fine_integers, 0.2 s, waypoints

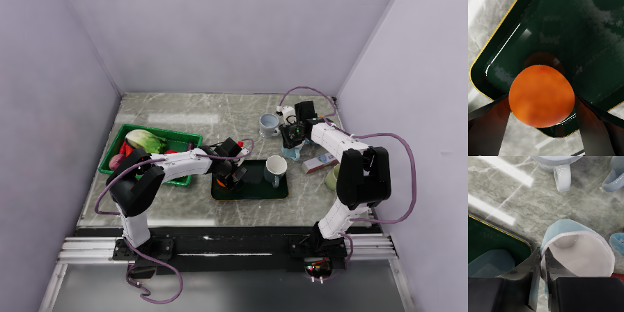R 395 -232 96, 46 27 -85, 49 -87 -1, 8. L 267 21 38, 29 -28 -92, -71 -70 -1, 88. Camera -124 9 863, 51 -3 -86, -2 -100 2
39521,-23159,9583,-27927,-7287,-7993,822,26747,2057,3762,27078,-11407,5687,8785

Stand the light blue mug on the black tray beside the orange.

39443,-23040,13460,-27937,-7292,-7942,0,26880,2172,8624,27017,-11384,5682,8820
